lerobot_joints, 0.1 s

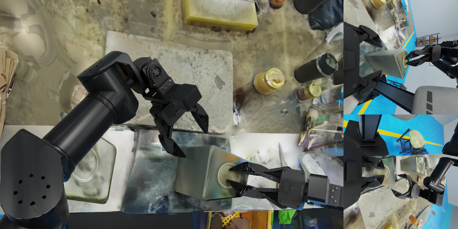R joints 13 -50 -13 -162 -21 71 58, 283 -139 269, 24 64 -73, 94 -33 2, 21. L joints -68 16 -89 -53 44 -20 -86, 366 -76 205, -65 -62 -44, -69 73 -1, 84. Camera 321 201 894, 18 -29 -94, -7 -96 29
{"right_j1.pos": 12.7, "right_j2.pos": -49.9, "right_j3.pos": -12.9, "right_j4.pos": -161.6, "right_j5.pos": -20.5, "right_j6.pos": 71.4, "right_j7.pos": 57.6, "right_grip.pos": 23, "left_j1.pos": -68.4, "left_j2.pos": 16.5, "left_j3.pos": -89.1, "left_j4.pos": -53.4, "left_j5.pos": 43.9, "left_j6.pos": -19.8, "left_j7.pos": -86.0, "left_grip.pos": 91}

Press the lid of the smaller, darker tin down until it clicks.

{"right_j1.pos": 16.2, "right_j2.pos": -50.2, "right_j3.pos": -14.0, "right_j4.pos": -160.7, "right_j5.pos": -20.0, "right_j6.pos": 70.0, "right_j7.pos": 57.2, "right_grip.pos": 22, "left_j1.pos": -68.4, "left_j2.pos": 16.5, "left_j3.pos": -89.1, "left_j4.pos": -53.4, "left_j5.pos": 43.9, "left_j6.pos": -19.8, "left_j7.pos": -86.0, "left_grip.pos": 90}
